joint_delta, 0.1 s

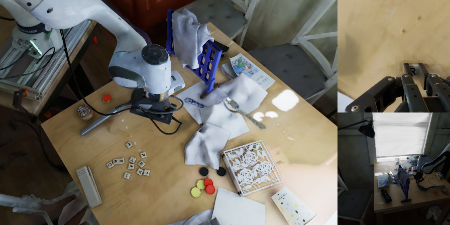R joints -45 41 28 -112 -34 146 -82, 576 -174 13, 0 0 -100, -100 2 0, 18. Camera 727 -548 820, -13 43 -89, 96 29 0

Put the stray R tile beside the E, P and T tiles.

R490485513492509488496483
